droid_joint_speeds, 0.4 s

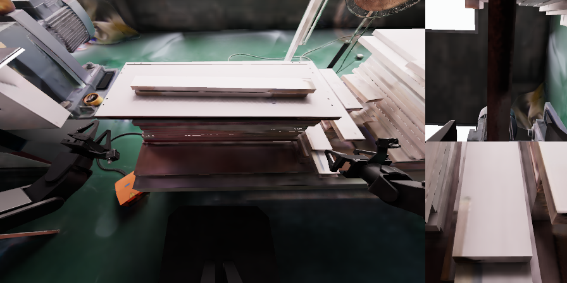R joints -47 83 105 -116 -92 -32 -30, 429 -421 159, 87 0 -50, 0 -100 0, 98. L joints 8 -75 -63 97 -33 49 -24, 487 403 224, 99 -14 1, 0 0 -100, 52. Torso joints 120. Base. Camera 222 26 588, 51 1 -86, 1 -100 -1

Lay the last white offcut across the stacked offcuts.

[0.04, -0.18, 0.00, 0.23, -0.03, 0.04, -0.04, 0.00, 0.00, 0.00, 0.00, 0.00, 0.00, 0.00, 0.00, 0.48, 0.000, 0.000, 0.000, -0.002]
